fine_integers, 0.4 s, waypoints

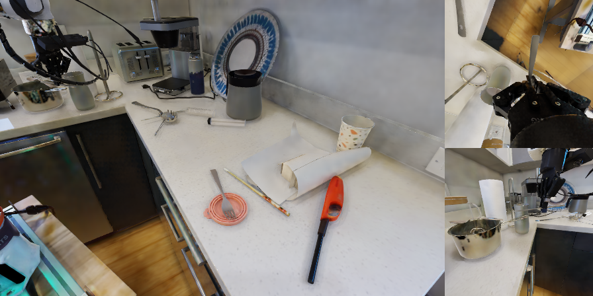R 406 395 161, -5 15 -99, -99 -14 3, 11. Camera 71 -605 410, 68 47 -56, 56 -83 -2
40551,39531,16141,-22991,20068,2104,1096

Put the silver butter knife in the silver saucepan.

40053,57300,16526,-22245,20395,2004,0
